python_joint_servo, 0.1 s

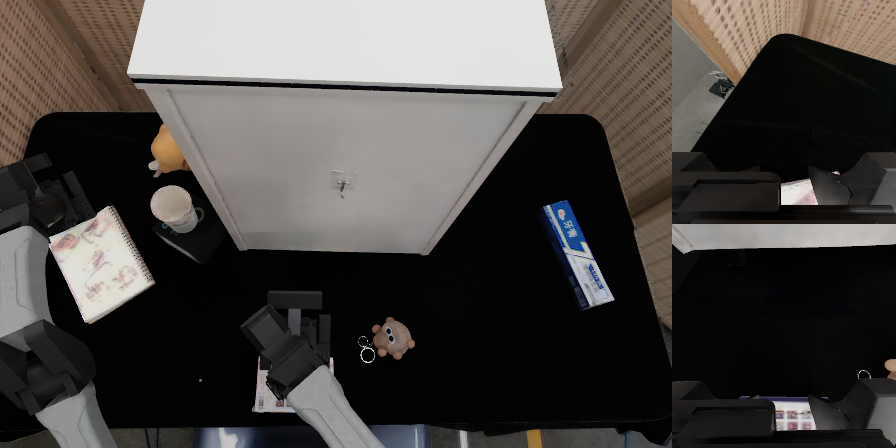R joints 48 120 87 -39 14 39, 303 63 26, 38 7 -92, 12 -99 -2, 74. L joints 33 155 141 -39 0 1, 524 589 14, 51 33 -79, 54 -84 -1, 74. Camera 239 -1 906, 36 2 -93, 13 -99 3
right.servo_j([0.835, 2.088, 1.522, -0.680, 0.241, 0.678])
right.gripper.move(0.074)
left.servo_j([0.573, 2.702, 2.463, -0.679, -0.007, 0.011])
left.gripper.move(0.074)

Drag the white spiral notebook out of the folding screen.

right.servo_j([0.854, 2.073, 1.481, -0.722, 0.232, 0.717])
left.servo_j([0.573, 2.694, 2.455, -0.682, 0.008, 0.021])
